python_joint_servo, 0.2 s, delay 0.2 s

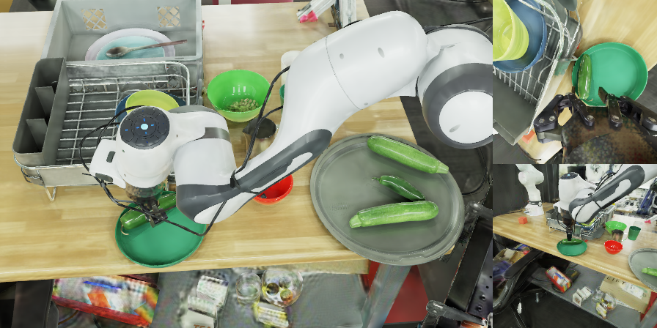R joints 9 62 18 -67 -42 135 -20, 780 241 73, 30 -17 -94, -84 42 -34, 58. Camera 285 673 941, 33 -56 -76, -86 -51 0
arm.servo_j([0.149, 1.079, 0.312, -1.162, -0.737, 2.357, -0.354])
arm.gripper.move(0.058)

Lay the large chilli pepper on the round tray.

arm.servo_j([0.159, 1.152, 0.298, -1.084, -0.732, 2.370, -0.358])
